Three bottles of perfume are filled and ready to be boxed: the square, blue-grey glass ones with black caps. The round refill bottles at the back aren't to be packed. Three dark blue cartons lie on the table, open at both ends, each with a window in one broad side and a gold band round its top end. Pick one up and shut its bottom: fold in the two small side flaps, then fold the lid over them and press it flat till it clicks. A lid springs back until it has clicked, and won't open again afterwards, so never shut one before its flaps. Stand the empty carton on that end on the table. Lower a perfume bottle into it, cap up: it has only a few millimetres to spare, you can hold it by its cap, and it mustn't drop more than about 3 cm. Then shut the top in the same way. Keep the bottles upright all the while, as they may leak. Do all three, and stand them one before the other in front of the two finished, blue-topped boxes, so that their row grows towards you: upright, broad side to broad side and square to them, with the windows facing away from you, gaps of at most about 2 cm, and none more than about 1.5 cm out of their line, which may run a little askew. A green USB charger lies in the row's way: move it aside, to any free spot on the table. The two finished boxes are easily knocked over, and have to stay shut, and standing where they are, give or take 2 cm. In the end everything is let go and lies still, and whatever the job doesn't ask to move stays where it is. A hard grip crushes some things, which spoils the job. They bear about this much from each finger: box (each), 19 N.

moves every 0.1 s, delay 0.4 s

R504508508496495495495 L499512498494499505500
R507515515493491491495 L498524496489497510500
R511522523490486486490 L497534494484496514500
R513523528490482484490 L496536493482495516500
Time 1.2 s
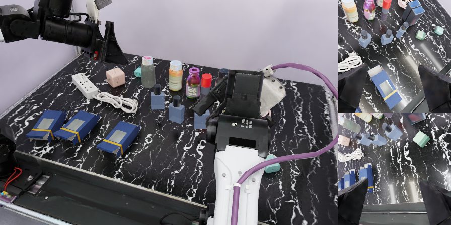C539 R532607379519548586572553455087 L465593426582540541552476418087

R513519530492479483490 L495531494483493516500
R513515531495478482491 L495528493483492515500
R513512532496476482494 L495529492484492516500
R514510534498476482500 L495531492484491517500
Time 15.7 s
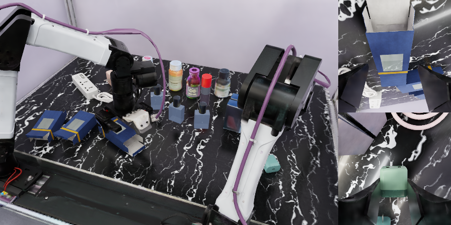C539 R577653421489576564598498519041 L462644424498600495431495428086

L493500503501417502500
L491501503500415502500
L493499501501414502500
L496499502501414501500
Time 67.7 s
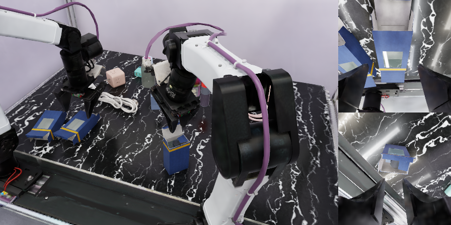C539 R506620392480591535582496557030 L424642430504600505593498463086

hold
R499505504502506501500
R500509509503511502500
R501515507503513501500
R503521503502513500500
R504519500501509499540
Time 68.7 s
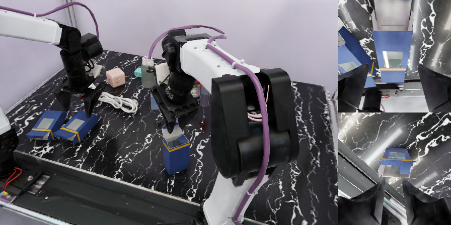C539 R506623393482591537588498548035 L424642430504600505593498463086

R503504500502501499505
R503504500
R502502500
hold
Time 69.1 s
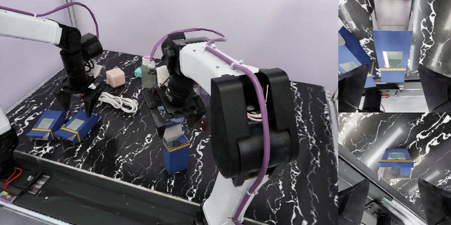C539 R506624393483591538589498545086 L424642430504600505593498463086

R500502503
R499506504501500501500
R499511503
R499514501499500500500
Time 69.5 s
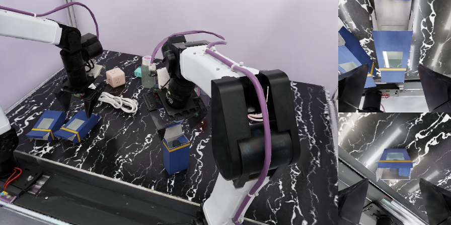C539 R506625393484591539589497545086 L424642430504600505593498463086

R499510501499500500495
R499506501499500500495
R499504501499500500490
R499504501499500500490
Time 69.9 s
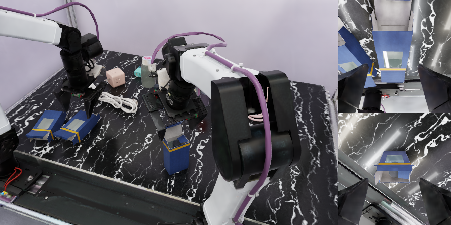C539 R506628393484590540590497544086 L424642430504600505593498463086

R499505500499500500490
R499505500499500500490
R499506500498500500490
R500506500499500500490
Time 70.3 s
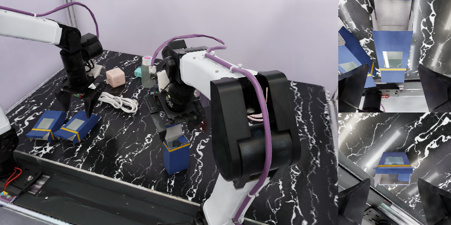C539 R506628394484590541590496544075 L424642430504600505593498463086

R500507501499500500490
R500509501499500500490
R499509502499500500490
R499510503500500500490
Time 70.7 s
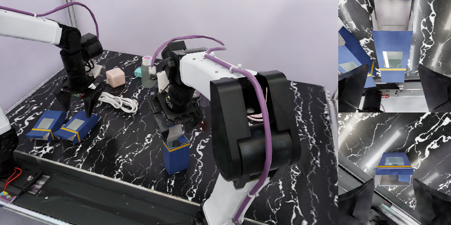C539 R506629394483590541590496544062 L424642430504600505593498463086

R499514501499500500490
R500517499498500500490
R501515497498500499490
R502511496498500499490
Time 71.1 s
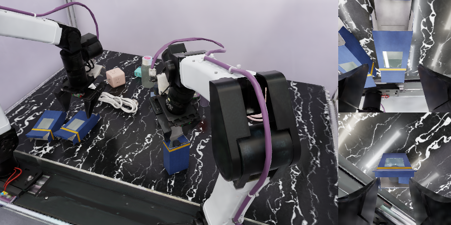C539 R506631394483590541590496544048 L424642430504600505593498463086

R502510495498499499492
R503510493497499499500
R505497488493499498500
R507484483490500497500
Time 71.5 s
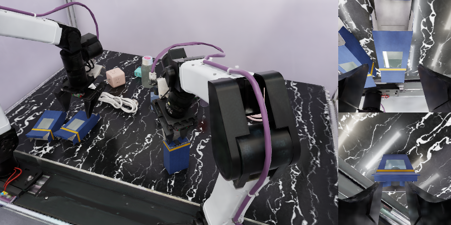C539 R506633395483589542590497544034 L424642430504600505593498463086

R505468489493500497500
R501454500498500499500
R500462505
R501479501
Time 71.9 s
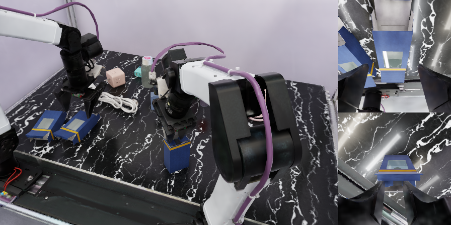C539 R506633393483590541590497544030 L424642430504600505593498463086

R503495495496499498500
R503500494495499498500
R502498497496499499500
R502497498
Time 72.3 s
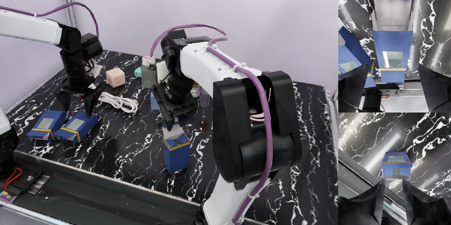C539 R505621395483588543590496544030 L424642430504600505593498463086

R501496500
R501496501
R500497501
hold
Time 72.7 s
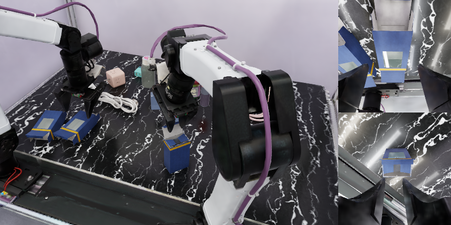C539 R506622393484591539590497544030 L424642430504600505593498463086

hold
hold
R494499515
R489498529502500500500
